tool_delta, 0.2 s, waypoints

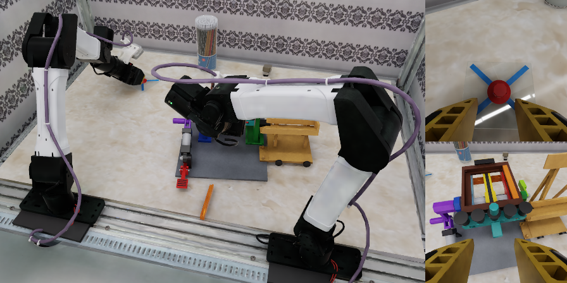R 30 572 663, 20 60 77, 97 -1 -24, 45. L -270 724 1058, 43 72 55, 79 -2 -61, 41. Camera 755, 0 70 71, 100 1 0

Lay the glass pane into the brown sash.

R500500500500500500500 L508502511500502502499
